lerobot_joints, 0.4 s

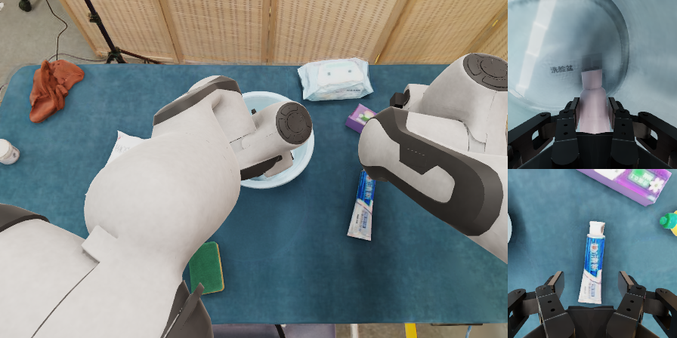R joints -18 3 11 -138 3 141 -47, 489 -304 151, 0 4 -100, -13 -99 -4, 64. L joints -42 35 16 -113 35 151 46, 595 6 50, 34 29 -89, -50 86 9, 32. Camera 215 -31 826, 37 1 -93, 2 -100 0
{"right_j1.pos": -18.2, "right_j2.pos": 3.2, "right_j3.pos": 11.3, "right_j4.pos": -137.9, "right_j5.pos": 2.8, "right_j6.pos": 140.8, "right_j7.pos": -47.1, "right_grip.pos": 75, "left_j1.pos": -41.6, "left_j2.pos": 34.5, "left_j3.pos": 15.9, "left_j4.pos": -113.1, "left_j5.pos": 34.9, "left_j6.pos": 151.4, "left_j7.pos": 46.2, "left_grip.pos": 38}

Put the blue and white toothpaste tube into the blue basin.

{"right_j1.pos": -16.7, "right_j2.pos": 8.4, "right_j3.pos": 10.4, "right_j4.pos": -146.5, "right_j5.pos": -3.4, "right_j6.pos": 154.9, "right_j7.pos": -36.0, "right_grip.pos": 75, "left_j1.pos": -41.6, "left_j2.pos": 34.7, "left_j3.pos": 15.9, "left_j4.pos": -112.8, "left_j5.pos": 34.9, "left_j6.pos": 151.4, "left_j7.pos": 46.2, "left_grip.pos": 15}
